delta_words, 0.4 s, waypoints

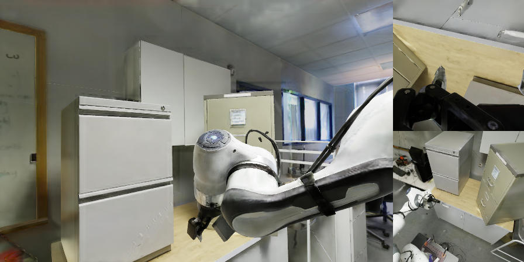R 35 285 591, 0 81 59, -76 39 -53, 88. Camera 545, 0 -2 100, 100 2 0

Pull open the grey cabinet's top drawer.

R left 57 up 111 away 53 tipaway 25 ccw 13 tipright 10
